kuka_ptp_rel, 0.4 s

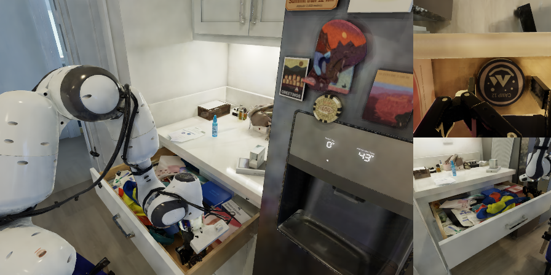R joints 8 25 -23 -149 16 171 -100, 383 -165 -183, -5 -12 -99, -94 33 0, 68. Camera -82 -460 581, 79 43 -45, 48 -88 0

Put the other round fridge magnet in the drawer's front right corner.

PTP_REL {A1 1.88, A2 -1.57, A3 -2.03, A4 -0.61, A5 -1.03, A6 -1.20, A7 0.75}
GRIP(68.2)
